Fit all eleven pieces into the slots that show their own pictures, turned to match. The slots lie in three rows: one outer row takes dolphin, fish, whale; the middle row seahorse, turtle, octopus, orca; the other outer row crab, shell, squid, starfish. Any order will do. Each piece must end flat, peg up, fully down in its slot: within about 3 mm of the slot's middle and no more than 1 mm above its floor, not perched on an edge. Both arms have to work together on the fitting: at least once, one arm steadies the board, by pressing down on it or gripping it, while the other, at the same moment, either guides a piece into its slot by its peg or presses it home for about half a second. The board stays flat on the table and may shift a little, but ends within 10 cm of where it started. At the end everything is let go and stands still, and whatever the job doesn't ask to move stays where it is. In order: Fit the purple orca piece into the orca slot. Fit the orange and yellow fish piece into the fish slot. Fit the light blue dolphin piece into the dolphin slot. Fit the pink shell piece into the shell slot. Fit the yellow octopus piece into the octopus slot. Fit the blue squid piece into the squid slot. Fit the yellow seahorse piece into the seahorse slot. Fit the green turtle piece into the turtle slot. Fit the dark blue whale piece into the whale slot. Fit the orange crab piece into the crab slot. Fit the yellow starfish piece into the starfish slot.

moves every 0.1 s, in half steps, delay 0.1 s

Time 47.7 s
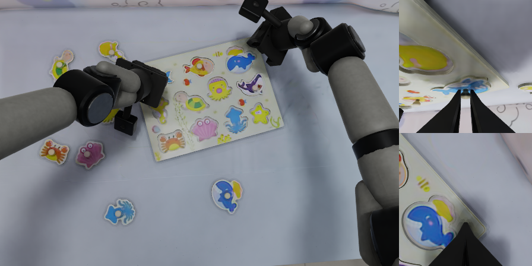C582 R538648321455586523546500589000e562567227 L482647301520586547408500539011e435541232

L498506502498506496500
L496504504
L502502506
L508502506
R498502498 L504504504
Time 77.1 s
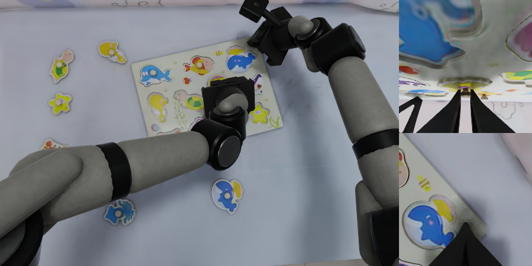C582 R539648321455586524546500589000e562567227 L519646296488580558402500480011e460553232

L488504495
L490504501
L487504509
L490506503
L488508501
L488508501
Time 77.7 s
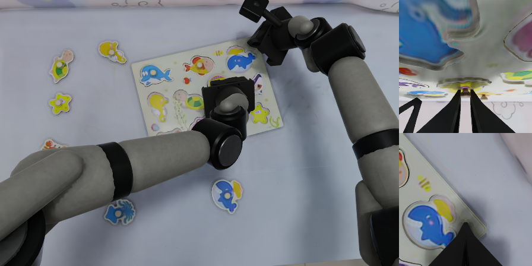C582 R539648321455586524546500589000e562567227 L519647296487580558402499480011e460553232

L488508501
L488506501
L488506501
L488508501
L488506501
L488506501
L488506501
L492496502
L494484504496500502500
L494482502490500505500
L492486502485498509500
L498488498482496507500
L500488500482496507500
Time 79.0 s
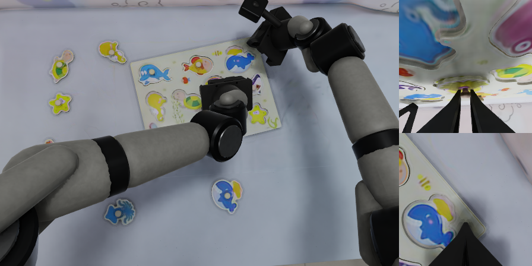C582 R538648321455586523546500589000e562567227 L517646295484585551402493481011e460551233

L500490500488498505500
L504492500492498504500
L506492500
L506492502
L508492500
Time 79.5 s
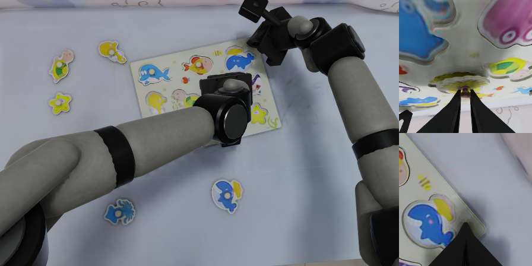C582 R538648321455586523546500589000e562567227 L515646295479588543403487480011e462550233

L508492502
L508492502
L506494500
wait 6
L502506500498502500500
L506512498494506500500
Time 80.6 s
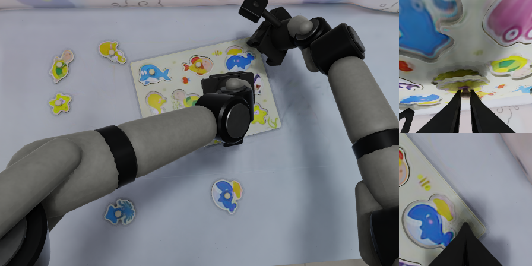C582 R538648321455586523546500589000e562567227 L516645295480588543403487480011e463550233

L506512498496504500500
L504512496
L504508498
L504506500
L504504504
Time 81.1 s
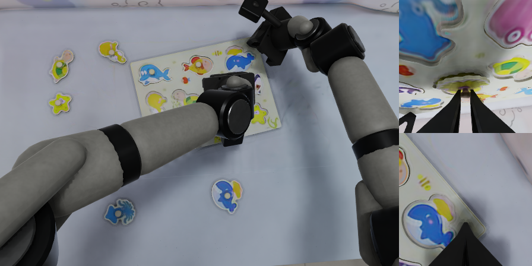C582 R538648321455586523546500589000e562567227 L517646295480589541403486482011e464550233

L504504506
L504504508
L504502508
L500504508506502498500
L496506508512502497500
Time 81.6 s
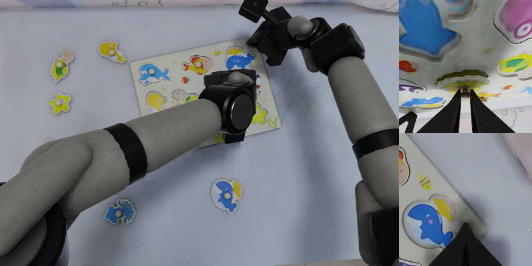C582 R538648321455586524546500589000e562567227 L518646297480589541403487482011e466551232

L502506506514502495500
L508506502514502495500
L502504502512502497500
L494504502512502497500
L498504498510502497500
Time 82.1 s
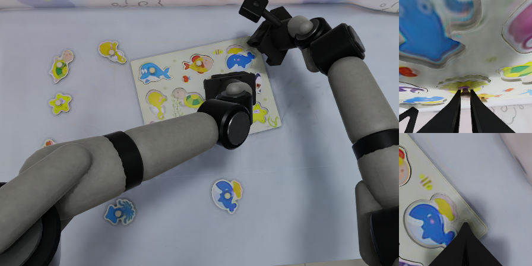C582 R538648321455586524546499589000e562567227 L518647297482585549402491480011e464552232

L502506494506502498500
L502506492
L498506492
L496504496
L498504496
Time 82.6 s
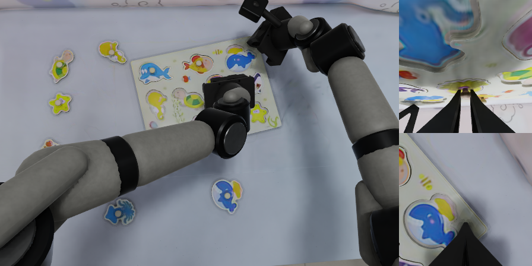C582 R538648321455586524546499589000e562567227 L518647297484584552402493480011e462553232

L498506496
L498506496
L498506496
L498504498
hold
hold
